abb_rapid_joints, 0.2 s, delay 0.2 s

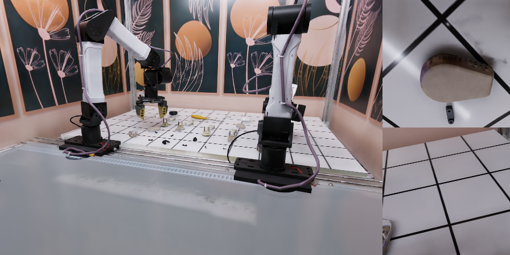R joints -1 90 12 65 7 8, 363 -342 110, 96 -17 -22, -19 -98 -10, 93. L joints -23 94 60 -57 0 -72, 249 199 65, -2 0 -100, 74 -67 -2, 73. Camera -599 -283 295, 91 32 -28, 33 -94 0
T_ROB_R: MoveAbsJ [-1.4,89.7,12.0,65.1,7.3,8.3], vmax, fine, tool0;
T_ROB_R: g_MoveTo 93.0;
T_ROB_L: MoveAbsJ [-22.8,93.7,60.3,-57.3,0.4,-71.6], vmax, fine, tool0;
T_ROB_L: g_MoveTo 73.2;

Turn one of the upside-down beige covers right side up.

T_ROB_L: MoveAbsJ [-22.8,93.6,60.1,-56.1,0.4,-71.5], vmax, fine, tool0;
T_ROB_L: g_MoveTo 72.9;
